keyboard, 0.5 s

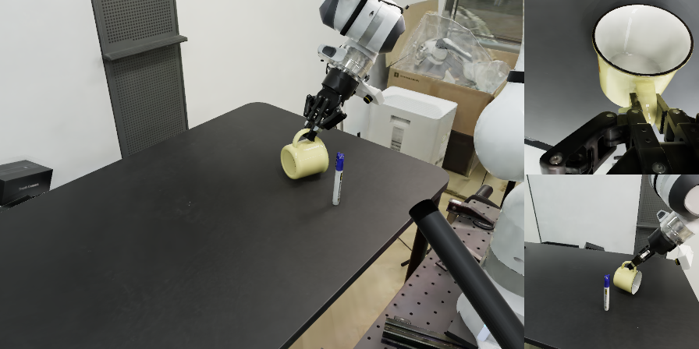R 113 511 969, -51 78 -35, 50 -6 -87, 17. Camera 624, 0 54 84, 100 0 0

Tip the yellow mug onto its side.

> a1 s1 i2 l3 z12
